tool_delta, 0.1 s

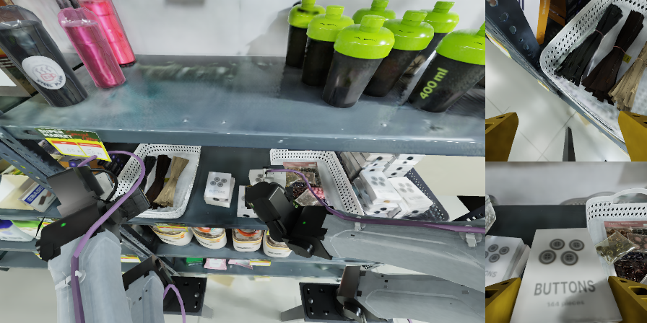R 72 462 311, -6 47 88, 100 4 5, 78. L -331 448 234, -41 75 52, 79 0 61, 93. Camera 584, 0 74 67, 100 0 0

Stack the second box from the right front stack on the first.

R489453501489524522460 L500500500500500500501
